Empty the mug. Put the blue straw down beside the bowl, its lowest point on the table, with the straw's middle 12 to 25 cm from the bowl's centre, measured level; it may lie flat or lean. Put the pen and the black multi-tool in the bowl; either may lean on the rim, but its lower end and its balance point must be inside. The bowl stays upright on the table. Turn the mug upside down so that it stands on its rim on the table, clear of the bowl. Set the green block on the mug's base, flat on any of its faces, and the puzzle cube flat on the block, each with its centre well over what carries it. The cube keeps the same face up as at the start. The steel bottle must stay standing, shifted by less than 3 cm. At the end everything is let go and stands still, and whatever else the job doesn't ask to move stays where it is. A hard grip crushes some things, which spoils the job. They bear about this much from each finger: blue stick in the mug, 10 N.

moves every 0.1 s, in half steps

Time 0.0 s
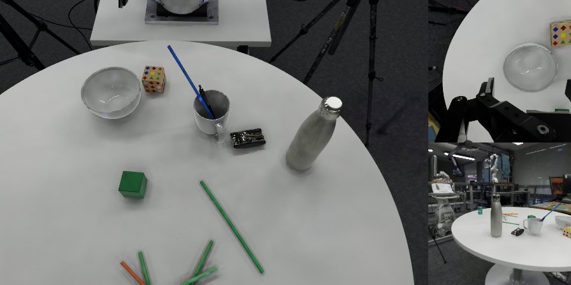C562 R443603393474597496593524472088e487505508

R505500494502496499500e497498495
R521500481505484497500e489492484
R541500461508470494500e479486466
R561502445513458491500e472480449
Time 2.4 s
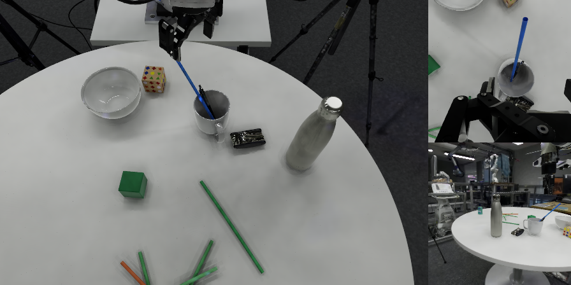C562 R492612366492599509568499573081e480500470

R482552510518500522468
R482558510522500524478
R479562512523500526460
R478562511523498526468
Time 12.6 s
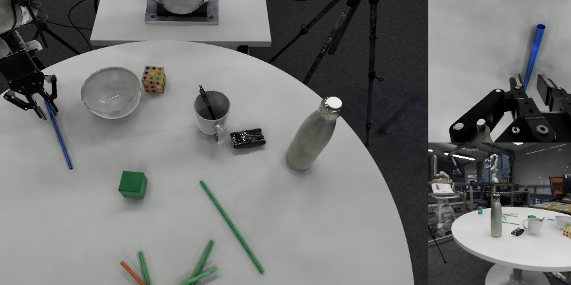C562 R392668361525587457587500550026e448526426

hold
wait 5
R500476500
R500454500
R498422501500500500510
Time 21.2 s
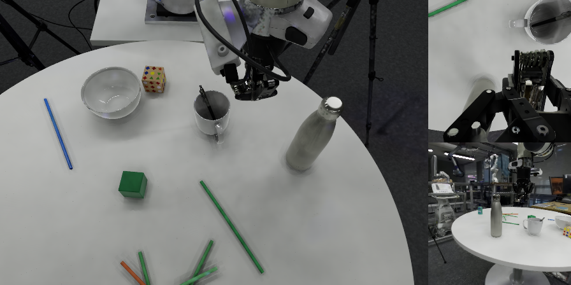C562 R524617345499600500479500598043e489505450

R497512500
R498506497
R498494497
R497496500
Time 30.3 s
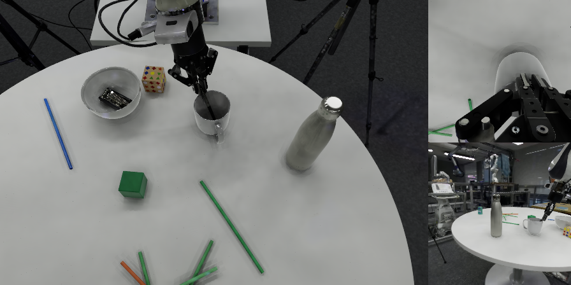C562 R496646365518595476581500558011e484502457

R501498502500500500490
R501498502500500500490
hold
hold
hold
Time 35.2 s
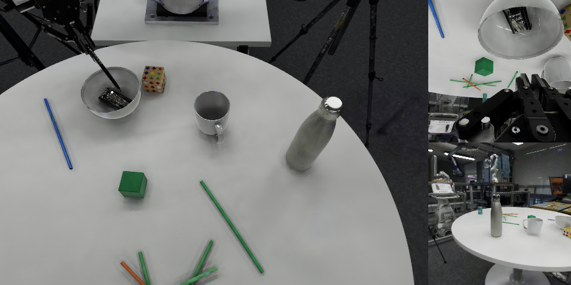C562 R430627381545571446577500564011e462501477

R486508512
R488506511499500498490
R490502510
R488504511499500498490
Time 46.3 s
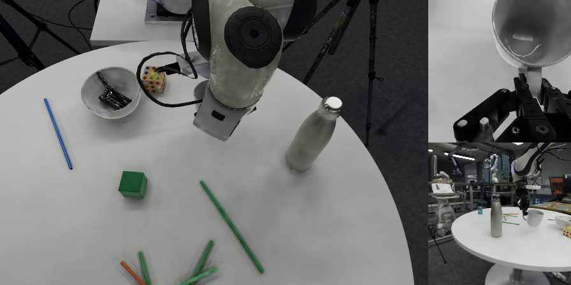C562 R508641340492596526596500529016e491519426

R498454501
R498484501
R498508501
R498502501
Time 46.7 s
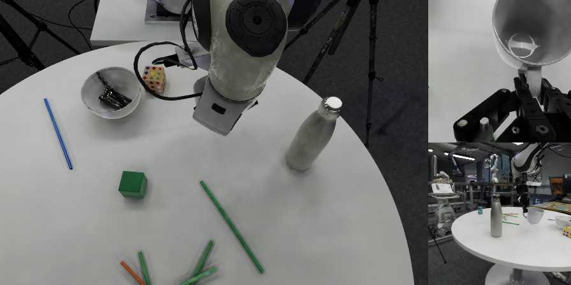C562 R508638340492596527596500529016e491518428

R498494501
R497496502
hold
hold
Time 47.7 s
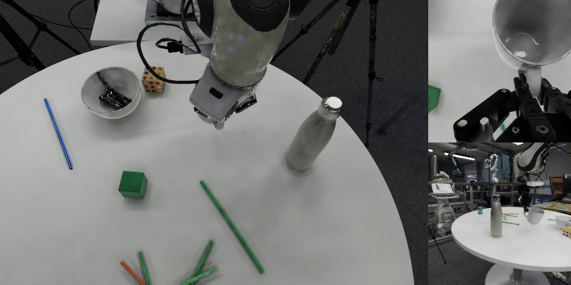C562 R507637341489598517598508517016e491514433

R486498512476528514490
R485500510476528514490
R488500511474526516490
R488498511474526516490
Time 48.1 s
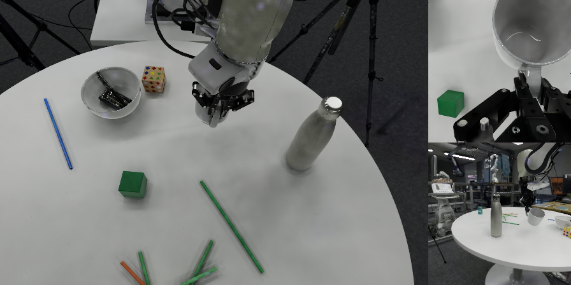C562 R504637343480598503598520494016e491510440

R486496512476528514490
R485496510476528514490
R484496509476526514490
R487498509474526516490
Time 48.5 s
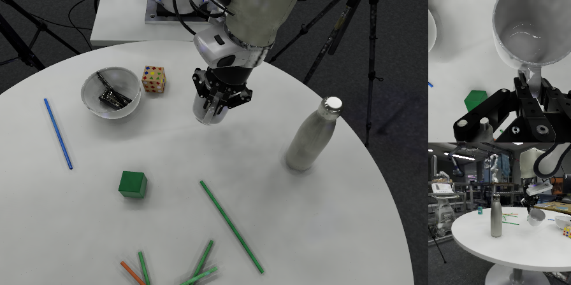C562 R502636345469595491592527470016e492508445

R487498509474528516490
R487496509474528516490
R487494509476526514490
R484494509476526514490
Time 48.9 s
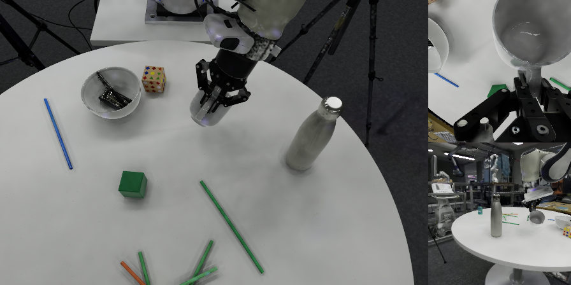C562 R499635346457589482580529447016e493507447

R485496510474528516490
R487496509475528517490
R487496509477526516490
R487496506476526514490
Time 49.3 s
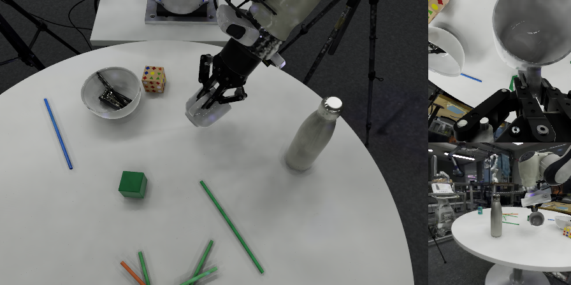C562 R496635349443579478564525428016e496507447

R486496508474526516490
R489496508475528517490
R490496507477528516490
R489496505476526514490
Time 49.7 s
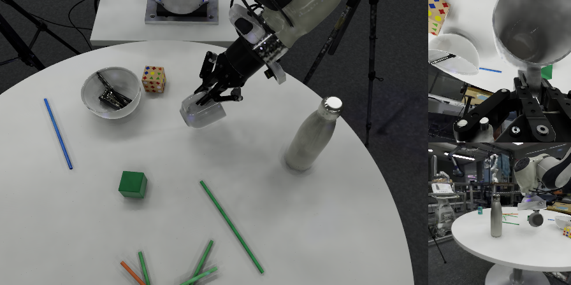C562 R494634351432570477547518414016e500509445

R486496508476526514490
R487496509476528514490
R489500508477528516490
R489508508477528516490
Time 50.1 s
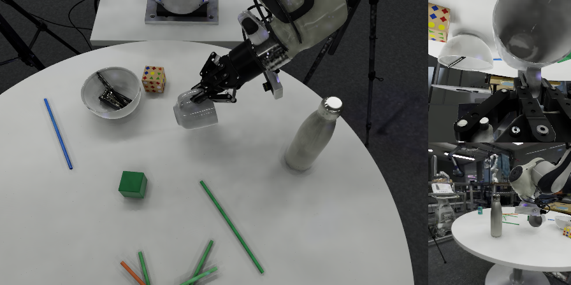C562 R491634353420557481525504403016e506513442

R495524506485516510490
R500530500495504503490
R499526498
R494520499
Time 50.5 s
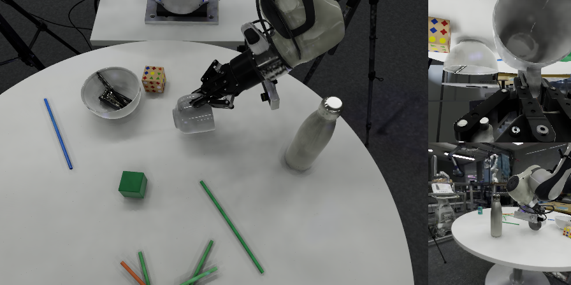C562 R490639354417554483521500402016e510517438

R497518500
R500516500
R500514497
R500514497
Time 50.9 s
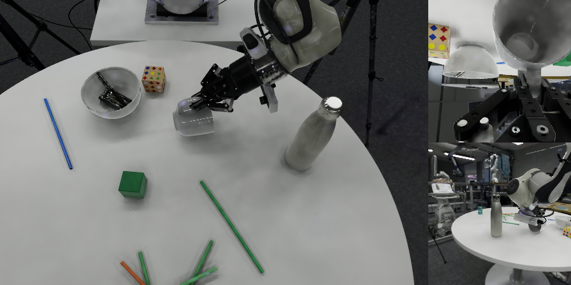C562 R490642354417554483521500402016e511518437

R499514498
R499510498
R499504498
hold
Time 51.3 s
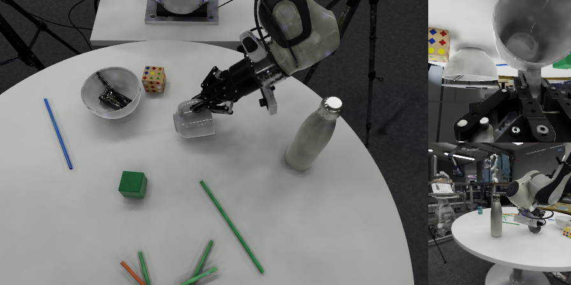C562 R490644353417554483521500402016e512519436

hold
hold
R500500500500502500514
R500502500500502500510
R500502500500502500510
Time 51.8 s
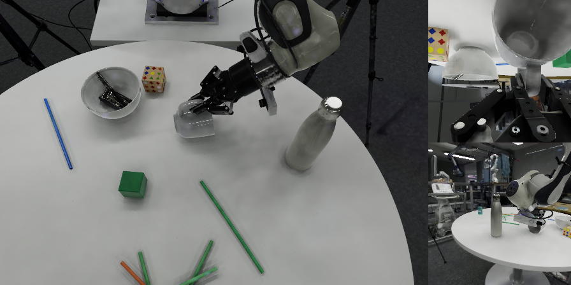C562 R490644353417553483520500402024e512520436

R501504502
R501504502
hold
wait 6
R500500500501500492500
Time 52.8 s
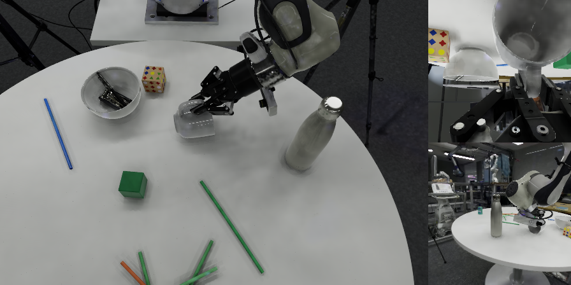C562 R490644353417554483520500402026e512520436

R498500501505500482500
R497498502507498471500
R495498503507498465500
R496502505508498463500
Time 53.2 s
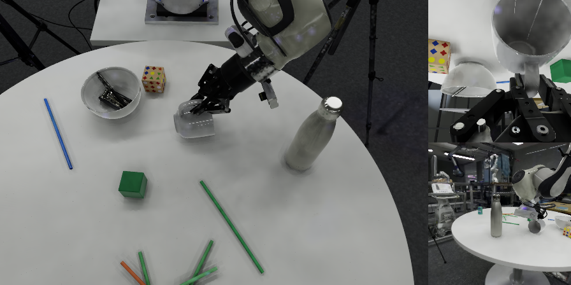C562 R490645353431571486520500402026e503514439

R496502505508500463500
R501502504508500463500
R501502504509500464500
R501502504509498464500
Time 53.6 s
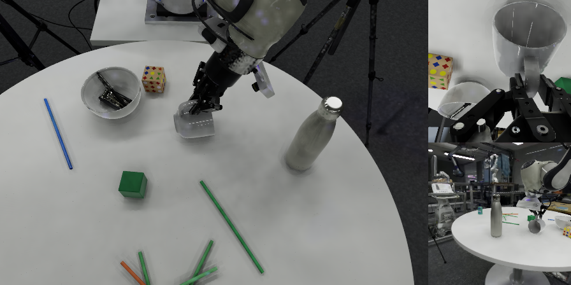C562 R490645353452587490520500402026e494509442

R501502504508498463500
R499500506508498463500
R502500506508498463500
R503502505508500463500
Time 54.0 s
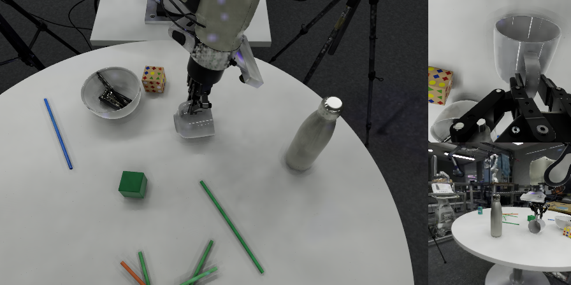C562 R490645353477597495520499402026e488507445

R503502505508500463500
R502500503510498461500
R504498502510498461500
R504498502508498463500
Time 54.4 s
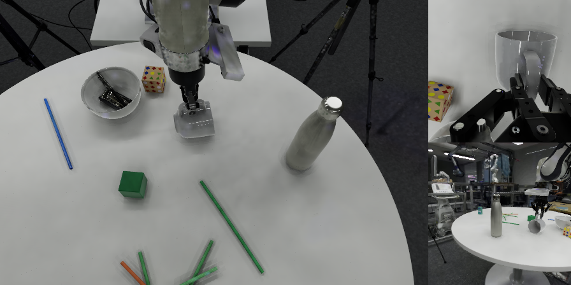C562 R489646353501600500520500402026e484507444

R506498501508498463500
R506500501508498463500
R503500500508498463500
R503498500507500461500
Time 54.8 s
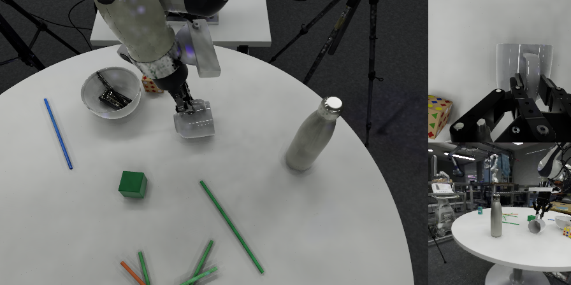C562 R490645354530595506520500402026e480508441

R503498500507500461500
R502498499508498463500
R503498498508498463500
R503500498504500478475
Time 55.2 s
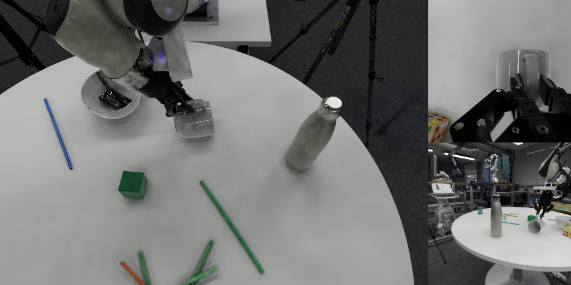C562 R490645354552585511520501402026e475511436

R502500499500500493475
R507498503500498503477
R507496503500498503484
R497496502500500500484
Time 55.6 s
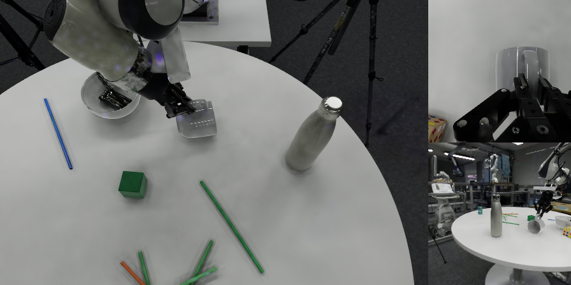C562 R490645353554583511520500402016e475512435

R497496502500500500484
hold
R504498502
hold
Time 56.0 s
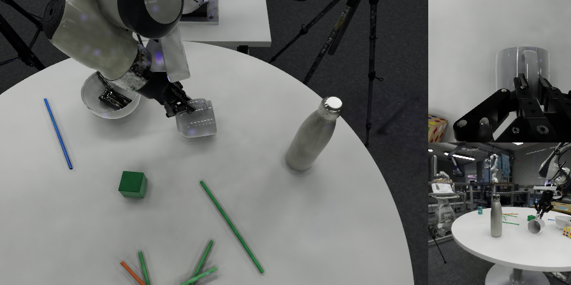C562 R490645354555583511521500402016e475512435

hold
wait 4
R508494501498500511490
R518490502497500520490
R533482506495500531490
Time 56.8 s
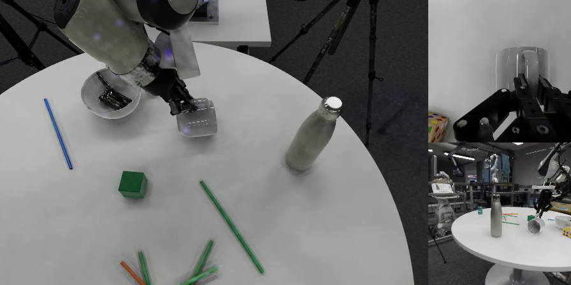C562 R493644354546588510521500402016e478510438

R537482511494500536490
R534490510494500541490
R537494511493502539490
R535498507493502539490
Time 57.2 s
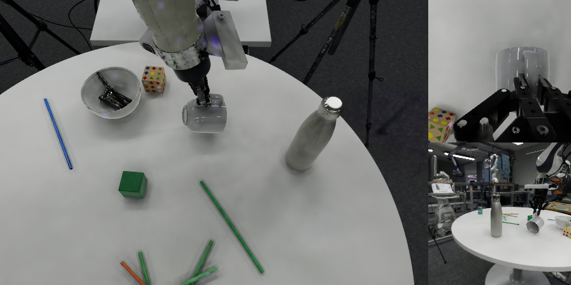C562 R501641355520598506520501402016e484506446

R533498506493500539490
R535500507493500539490
R535504505492500540490
R532508504492500540490
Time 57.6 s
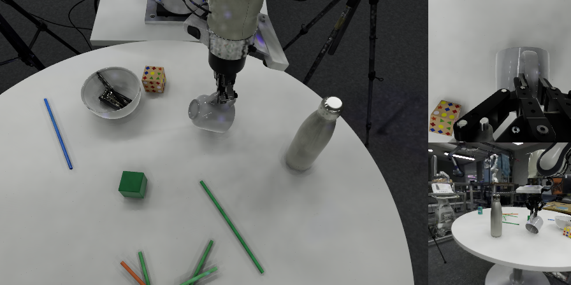C562 R509641357492600501520502402016e489506448

R532512504493500539490
R532514500493500539490
R532514500493502542490
R533518501492502540490
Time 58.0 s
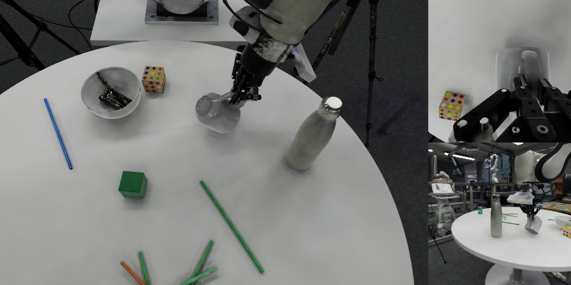C562 R516644359464593496519503402016e497509444

R533520501493500539490
R530524501493500539490
R529524499494500541490
R529528499493500539490
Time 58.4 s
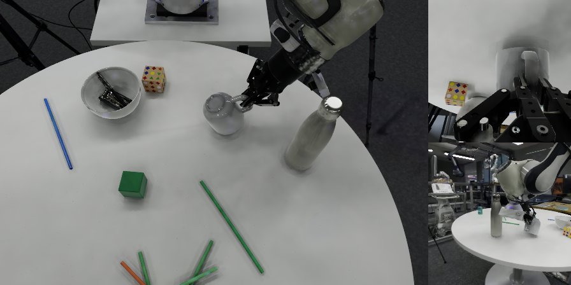C562 R522648360443581492518503402016e508516438

R524528500494500536490
R513520498496500522490
R510518498498500518490
R509516499498500518490
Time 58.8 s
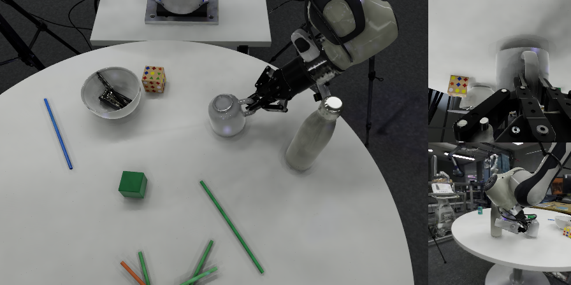C562 R525652360428569490517503402016e518525434

R513520501496498522490
R514518502497498517490
R507512500499500513490
R502512499499502513490
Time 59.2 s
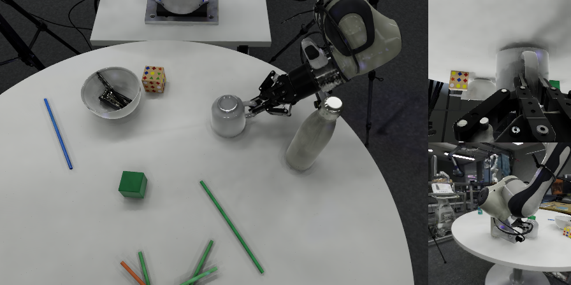C562 R527656360419558488517503402016e526533432

R507514500498500514490
R510516503499498513490
R506512501500500510490e529528507
R502508499e519516506
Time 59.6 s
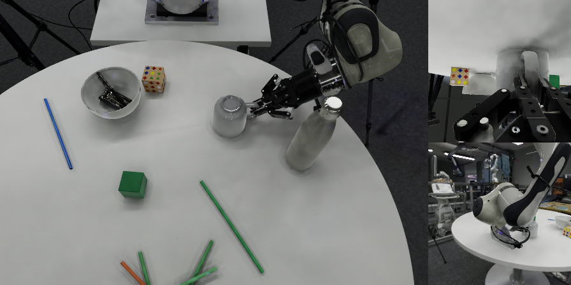C562 R529657360415551487517503401016e531538432

R500506500
R498506501
R498506501
R500506503
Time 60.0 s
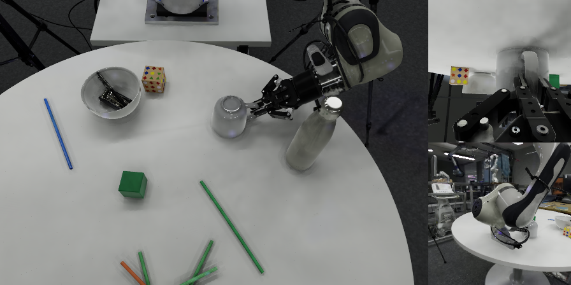C562 R529657360415551487517503401016e532539433

R500506503
R500506503
R500506503
R500506503502500499522
R500506503502500499522
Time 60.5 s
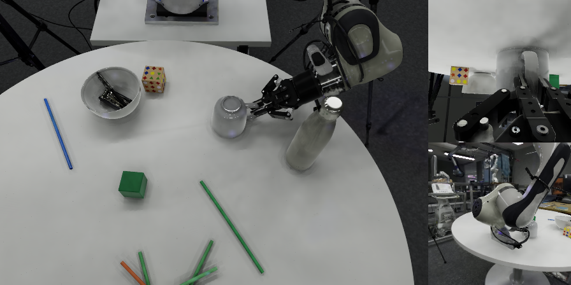C562 R529658360415551487517504401020e532539433

R500506503500500500522
R500500500498500501514
R502496499
hold
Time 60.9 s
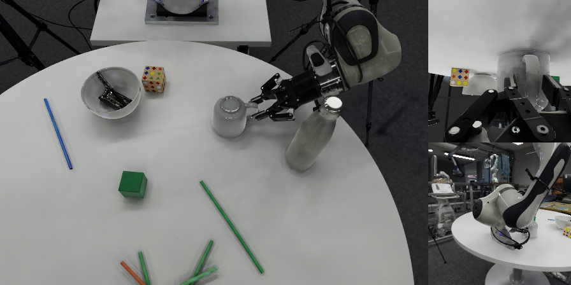C562 R529658360415551487517504401039e532539433

hold
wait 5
R518488502
R535476505
R545450508502500499510
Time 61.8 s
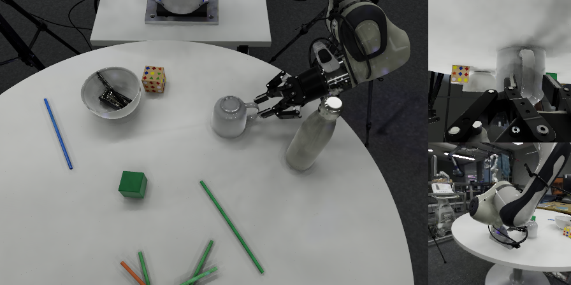C562 R533654361415551487517503402040e532538434

R539432510502500499510
R517418503502502499524
R504418502500502500515
R498420501500500500530
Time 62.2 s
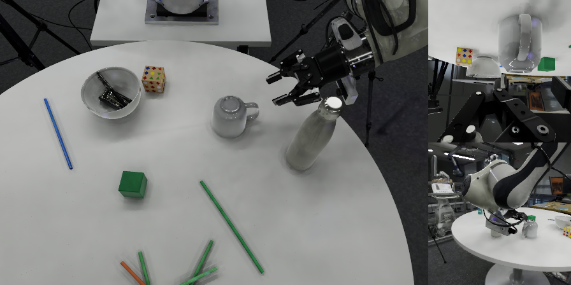C562 R537638361415551487517503401062e529532438

R498420504500498500521
R500452503500500500516
R498488501502500499510
R497514500
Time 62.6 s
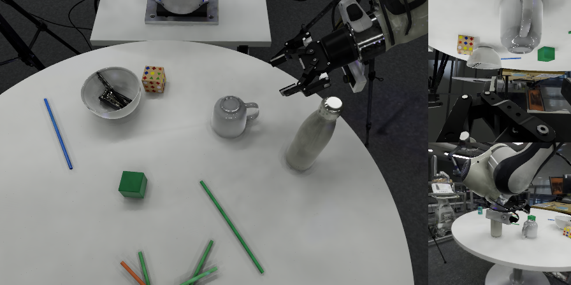C562 R537629362415551487517503402081e527527441

R499508498
hold
Re506502505
Re508504504
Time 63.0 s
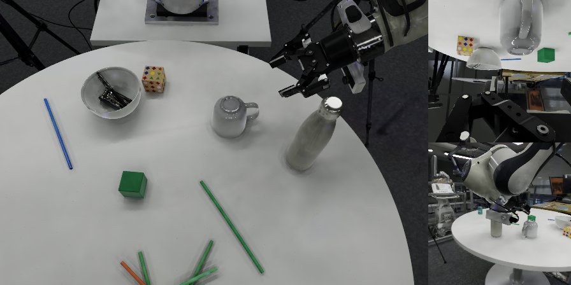C562 R537629361415551487517504402080e527527441

hold
hold
hold
hold
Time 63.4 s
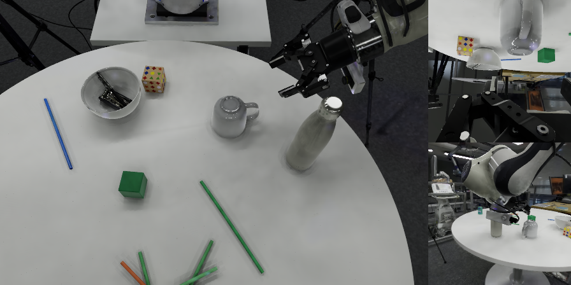C562 R537630361415552487517504402080e527527441

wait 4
R474502498
R447506498500502497500
R426508498500502493500
R426506498500500493500
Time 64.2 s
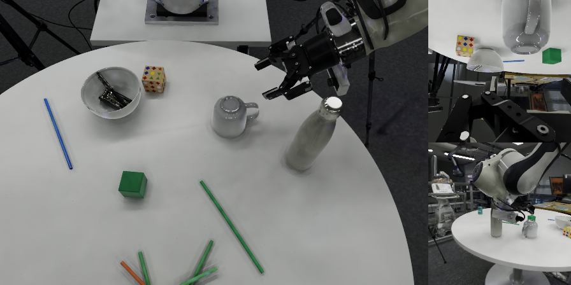C562 R526631361416554489515504401080e522523441

R430506501499500496500
R431510499499500496500
R429510496500500493500
R426506496499500491500
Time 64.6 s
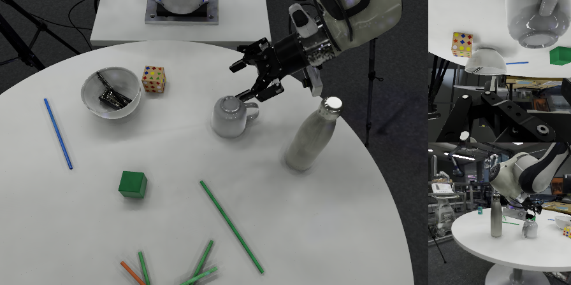C562 R512633360419557490514503401080e515517442

R430508491499500488500
R432510487501502487500
R431510482501502487500
R436508474501502484500
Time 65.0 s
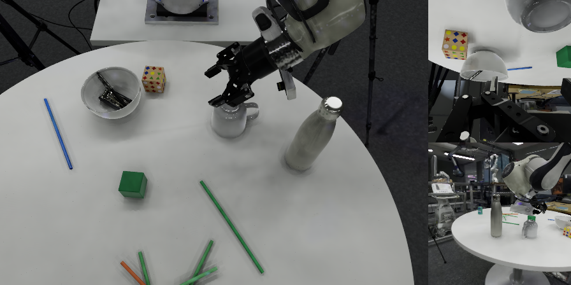C562 R497634357424564491512501401080e507513442

R440510471499502481500
R440510466499504478500
R445512463500504476500
R450510457502506474500
